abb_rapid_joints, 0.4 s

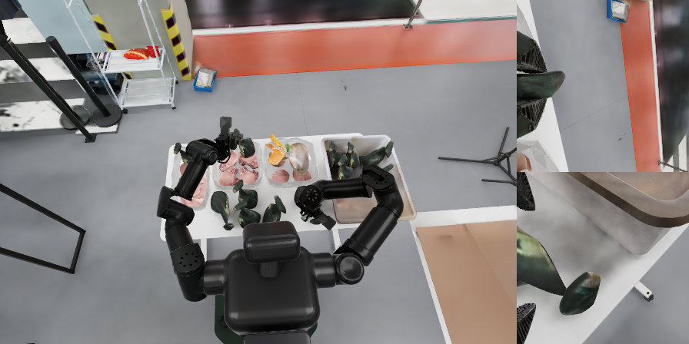R joints 76 -134 -49 -119 53 -45 67, 364 -273 84, 30 -34 -89, -60 66 -46, 95. L joints -65 25 -45 -74 73 53 28, 726 107 248, 76 -24 -61, -26 -96 6, 23. Camera -132 31 1374, 49 -2 -87, -5 -100 -1
T_ROB_R: MoveAbsJ [76.5,-134.2,-49.4,-118.8,53.0,-45.0,66.9], vmax, fine, tool0;
T_ROB_R: g_MoveTo 94.6;
T_ROB_L: MoveAbsJ [-64.6,25.1,-44.6,-74.3,72.9,52.8,27.7], vmax, fine, tool0;
T_ROB_L: g_MoveTo 22.7;

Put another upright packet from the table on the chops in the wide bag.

T_ROB_L: MoveAbsJ [-62.3,22.8,-47.7,-69.3,68.4,47.2,23.7], vmax, fine, tool0;
T_ROB_L: g_MoveTo 0.0;
